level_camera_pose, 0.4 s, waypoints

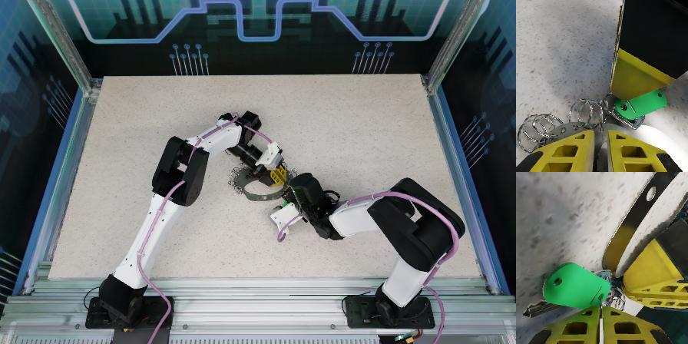R 92 928 480, -26 67 70, -62 -67 42, 3. L 61 937 518, 77 44 -46, -51 -1 -86, 11. Camera 953, -1 86 50, 100 1 0
R523732370474567570438433542003 L515734379577544454449499414011

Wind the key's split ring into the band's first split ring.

R522731371474565572440431540000 L516732379558574465449500414011
